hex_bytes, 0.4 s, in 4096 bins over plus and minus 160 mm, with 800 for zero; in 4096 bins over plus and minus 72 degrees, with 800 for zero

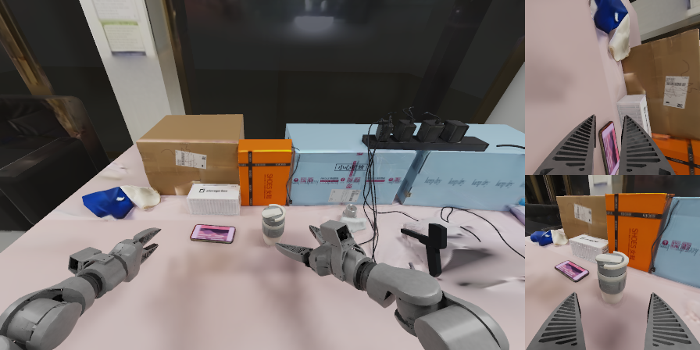R 108 530 420, -46 47 75, 86 0 52, 119. L -340 565 438, 7 49 87, 21 -86 46, 46. Base. Camera 664, 1 58 82, 100 -1 0

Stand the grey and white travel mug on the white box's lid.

7EC7EC94D8257FE7F40298567E57C78027DE8159B6800800802
